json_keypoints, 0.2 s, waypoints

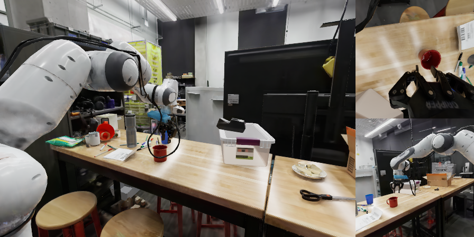R 741 154 132, 2 13 -99, 18 98 13, 46. Camera -52 -417 448, 83 52 -19, 52 -85 -1
{"arm": {"points": [738.6, 138.2, 250.7, 734.8, 121.3, 127.4, 746.4, 185.8, 135.9]}}

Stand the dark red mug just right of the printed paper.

{"arm": {"points": [736.8, 137.9, 251.6, 733.0, 120.9, 128.4, 744.5, 185.1, 136.7]}}
